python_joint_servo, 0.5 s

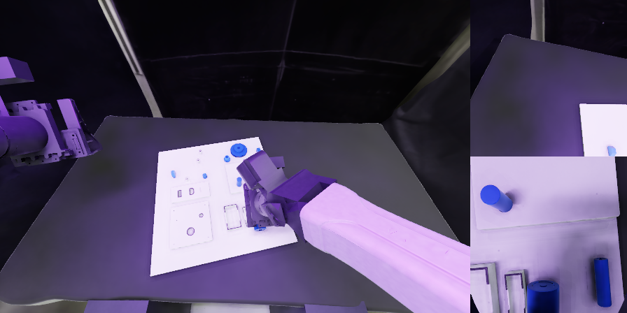R joints 34 89 56 -39 9 27, 242 -90 40, 33 5 -94, 12 -99 -1, 42. L joints 12 73 72 -40 0 -1, 338 319 218, 73 15 -66, 21 -98 1, 73. Camera 121 -17 510, 57 0 -82, 1 -100 0
right.servo_j([0.601, 1.555, 0.971, -0.679, 0.149, 0.467])
right.gripper.move(0.042)
left.servo_j([0.205, 1.279, 1.254, -0.698, 0.007, -0.016])
left.gripper.move(0.073)

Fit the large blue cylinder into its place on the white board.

right.servo_j([0.586, 1.565, 0.970, -0.659, 0.158, 0.446])
right.gripper.move(0.043)
